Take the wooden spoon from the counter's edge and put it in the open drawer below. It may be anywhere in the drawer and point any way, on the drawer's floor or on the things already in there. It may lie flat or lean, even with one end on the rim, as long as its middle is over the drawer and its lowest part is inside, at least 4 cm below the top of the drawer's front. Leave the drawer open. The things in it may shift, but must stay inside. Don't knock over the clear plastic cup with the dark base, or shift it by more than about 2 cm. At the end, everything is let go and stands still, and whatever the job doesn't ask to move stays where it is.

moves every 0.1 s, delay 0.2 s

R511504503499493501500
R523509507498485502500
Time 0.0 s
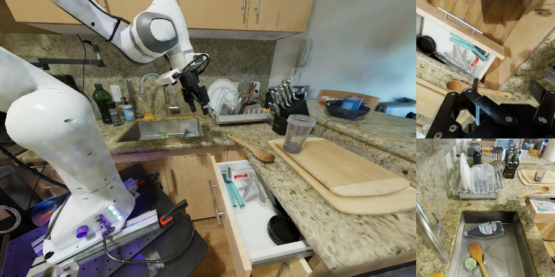C527 R493544383527596505441513580088e393448302

R544516513496473504490
R561522519494463506490
R573527523492457507480
R580532527490454507489
R582536529490452507480
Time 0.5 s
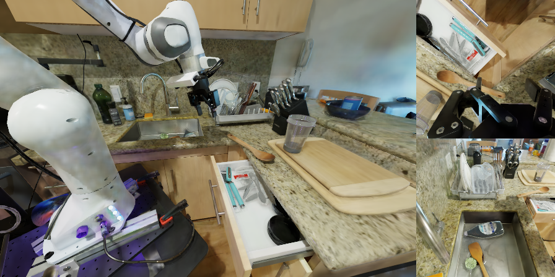C527 R505548385521597509419512557077e406444310

R581537532490452507489
R580540532491452507484
R578543531491451507493
R571547527491452508495
R566550525491453508500
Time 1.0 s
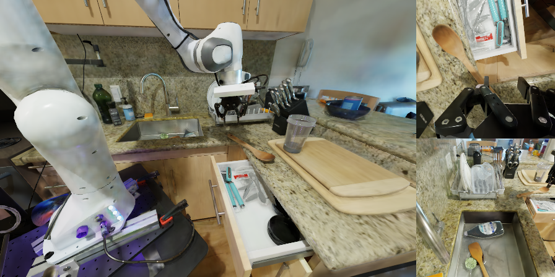C527 R532561393509599507400509500049e435444331

R552545519493466506500
R539539515495478505500
R523524510498488504500
R511510508500493503500
R505499505501496503500
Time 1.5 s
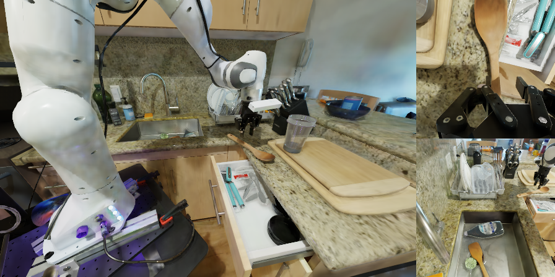C527 R550578399502600499408502460050e454454349

R501494504501498503500
R499494503501499503500
R499495502501499502500
R499497501
hold
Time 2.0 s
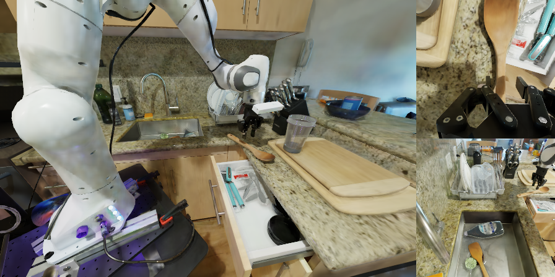C527 R551578400501600499409500458050e456457351

hold
hold
hold
hold
R499507500500498500500
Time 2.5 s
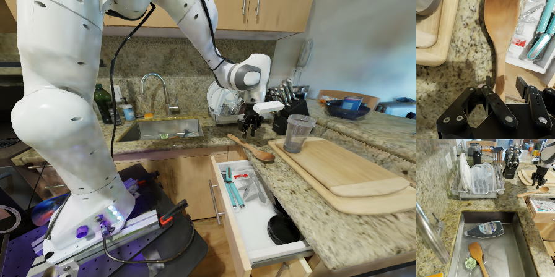C527 R551578400500600500410500457050e457457351

R498515500500496500500
R498525499500494500500
R498534499500492500500
R500537499501494499500
R502537499501497498500
R503531500501499497500
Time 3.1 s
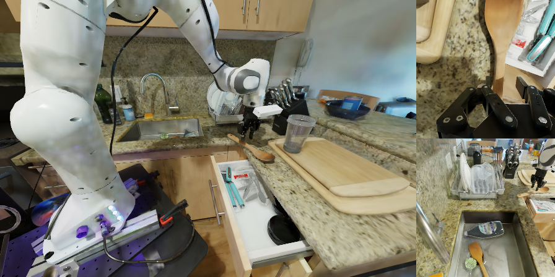C527 R550584400497600499413497451050e459459352

R503524500501499497500
R503516501501499497460
R503511500501500497460
R503507500501500497460
R503505500501500497462
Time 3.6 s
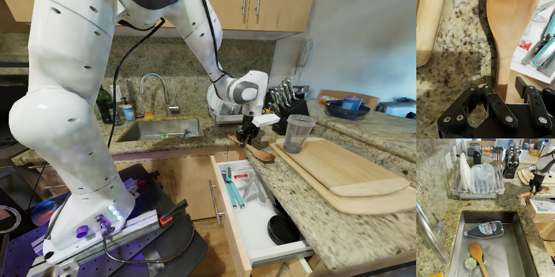C527 R550592400497600499414497450038e462462355

R503504500501500497472
R503504500501500497479
R503498500501500497479
R501491500501500498479
R500479499
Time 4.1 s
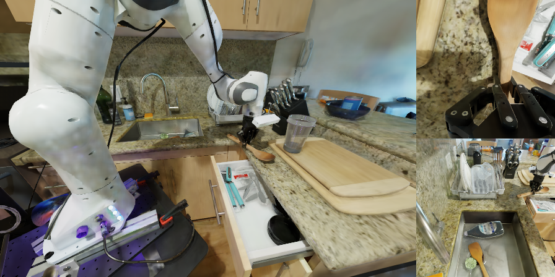C527 R550593400499600500413499450021e462462354

R499467499
R499461498
R496461497
R495471495
R495481493
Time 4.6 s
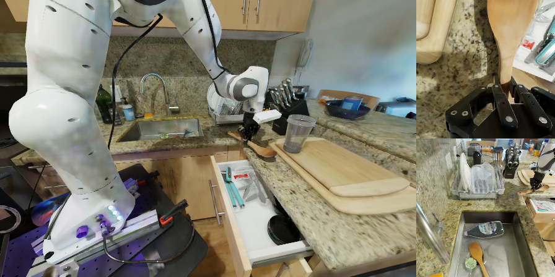C527 R552585401500600502413501450021e460460353

R495490492497500501490
R495494492497500501490
R495495492497500501490
R496495492497500501490
R497494493
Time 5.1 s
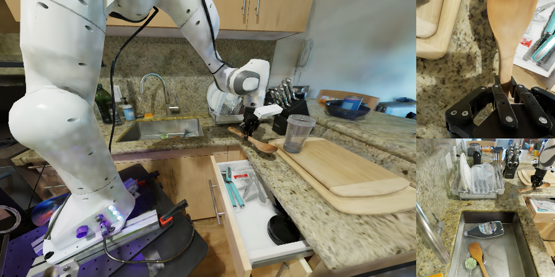C527 R551582401500600502414501450021e458458351

R498494495
R499496497
R499498499
hold
R499501500
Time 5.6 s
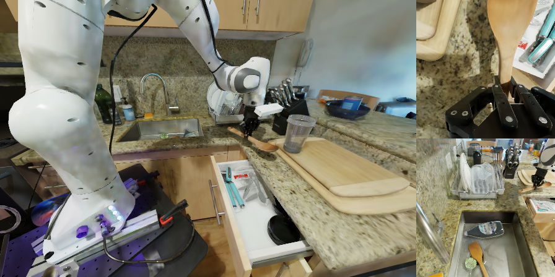C527 R551580400499600500414500449021e458457351

R499502501
R499501501
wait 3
R498500494
R497500486500501499490
R494499473501505498490
R493498463502508498490
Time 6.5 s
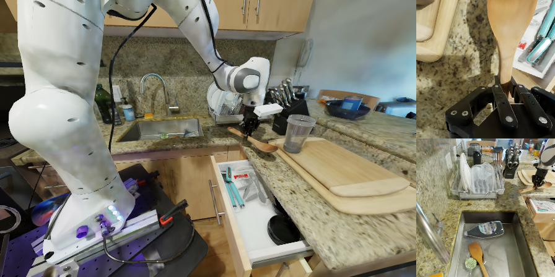C527 R550581398499600500413499450021e457456350

R490497450503512497490
R487497441504515496490
R484497431505518495490
R480497425506520495490
R478502421507522495490
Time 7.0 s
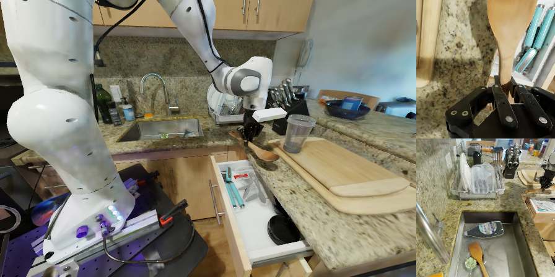C527 R547581380500600500407501464021e453452343

R478506421507522494490
R480521428506519495490
R482534435506515495490
R489551455504509496490
R497564470503504497490
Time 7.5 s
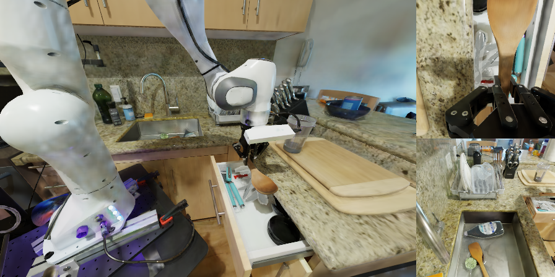C527 R538587350505600505401505489021e448448333

R505568485
R511570493
R514563497499498498490
R517555498499498498490
R519542498500498497490
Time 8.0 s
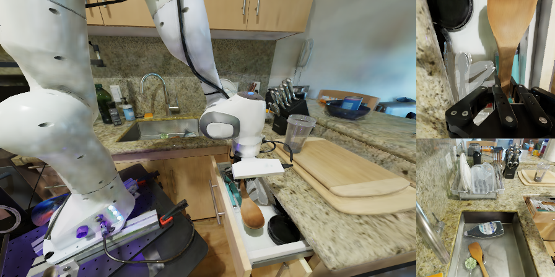C527 R533608343506600507400506494021e458453336

R519532498500499497490
R518522497
R515516497
R512512498501499498521
R511510498501499498521
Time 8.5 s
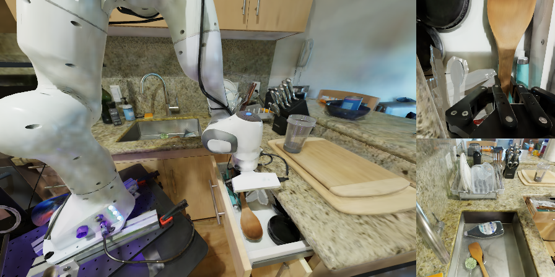C527 R535618344507600506400507494021e468460338

R510509497501499498521
R511508497501499498514
R510501496500499498505
R508493496
R504473496
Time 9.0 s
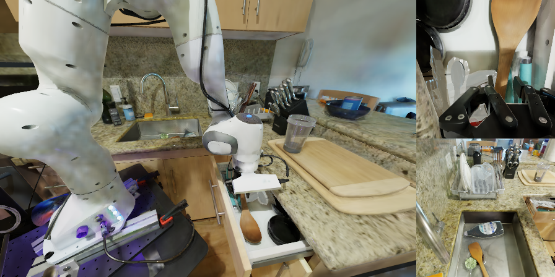C527 R536619343507600507401508493042e468460338

R500455496
R495433496
R487417498
R481414499502501502540
R476417500502501502540
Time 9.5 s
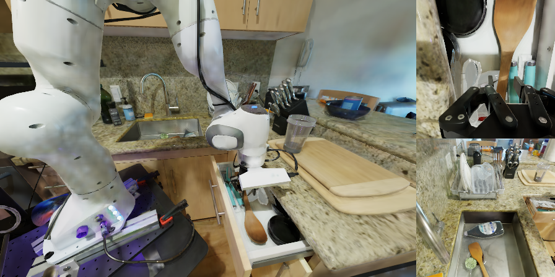C527 R541606341510599505401510491042e461455335

R475435500502501502540
R477452500502501502535
R480472500501502503525
R483486500500502503516
R486495500499501503506
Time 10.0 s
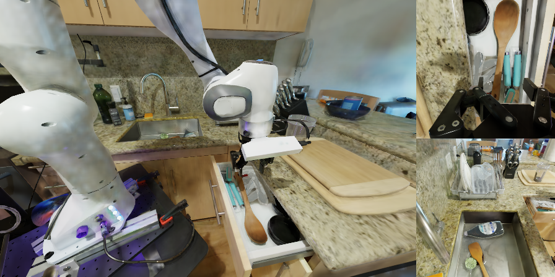C527 R538583340510599507401511491082e443445327

R489498500
R490498500
R491497500
R493496501
R495496501
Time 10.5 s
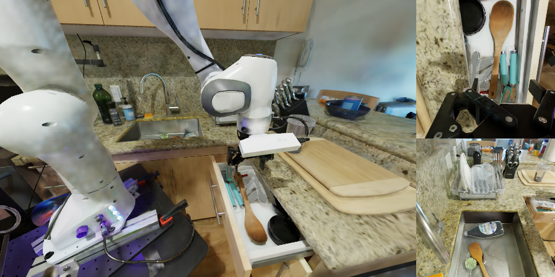C527 R536583340508599507401509492088e440444326

R496497500
R498498500
hold
hold
hold
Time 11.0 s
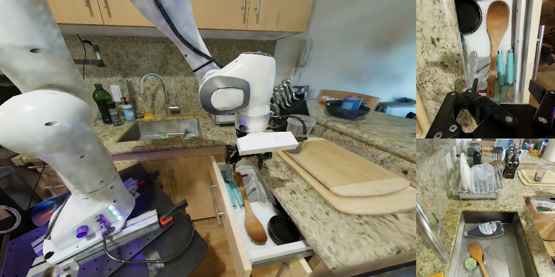C527 R534582340508599507401508492088e439444325

hold
hold
hold
hold
hold
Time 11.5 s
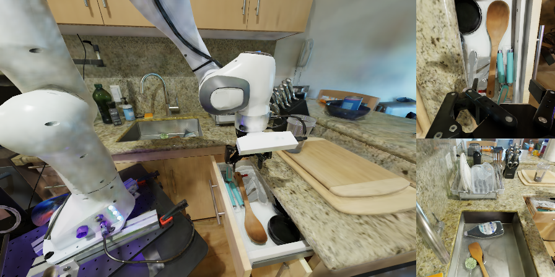C527 R534582340508599507401508492088e439444325

hold
hold
hold
hold
hold
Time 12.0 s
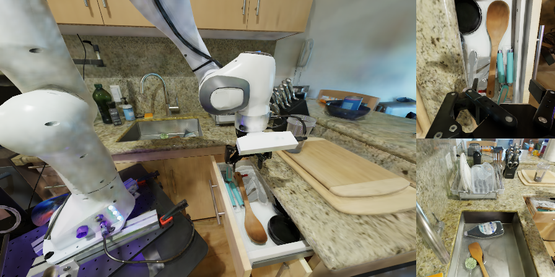C527 R534582340508599507401508492088e439444325

hold
hold
hold
hold
hold
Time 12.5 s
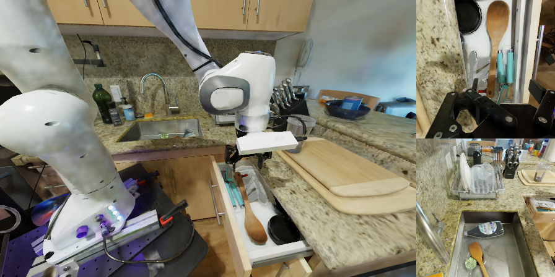C527 R534582340508599507401508492088e439444325

done
